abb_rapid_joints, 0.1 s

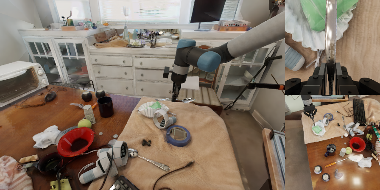R joints -207 -72 109 -131 -87 -47, 565 -120 104, 8 3 -100, 34 -94 0, 9. Camera 370 510 511, 46 -72 -52, -85 -53 -1
MoveAbsJ [-207.0,-71.7,109.4,-130.9,-86.5,-46.9], vmax, fine, tool0;
g_MoveTo 9.3;

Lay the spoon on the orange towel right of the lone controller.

MoveAbsJ [-216.6,-69.5,114.6,-139.1,-84.5,-53.0], vmax, fine, tool0;
g_MoveTo 0.2;
